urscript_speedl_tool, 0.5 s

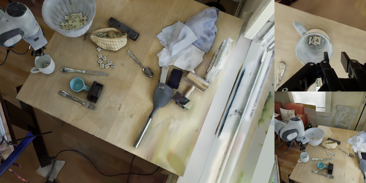R -439 1261 583, -1 100 -2, 12 2 99, 29. Camera 1395, 1 96 29, 100 -1 0

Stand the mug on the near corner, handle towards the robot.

speedl(in_tool([0.000, 0.000, -0.019, 0.00, 0.00, 0.00]), a=5)
rq_move(169)
